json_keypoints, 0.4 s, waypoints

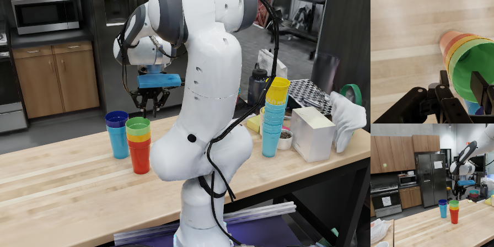R 450 39 237, -1 8 -100, 0 100 8, 32. Camera -673 245 867, 82 -25 -51, -29 -96 -1
{"arm": {"points": [451.6, 28.6, 356.5, 450.1, 12.4, 234.7, 449.9, 64.7, 239.1]}}

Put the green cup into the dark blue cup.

{"arm": {"points": [456.7, 29.7, 316.2, 456.5, 13.9, 194.4, 456.6, 65.6, 198.8]}}
